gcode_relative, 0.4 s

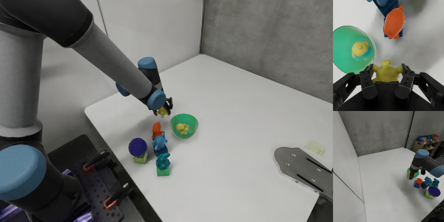R 541 117 122, 10 -14 -99, -62 77 -17, 61. Camera 162 -397 728, 45 57 -68, 75 -65 -5

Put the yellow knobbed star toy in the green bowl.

G91 G1 X34.3 Y-49.1 Z-16.7 A-0.2 B-0.1 C3.5 S21.0
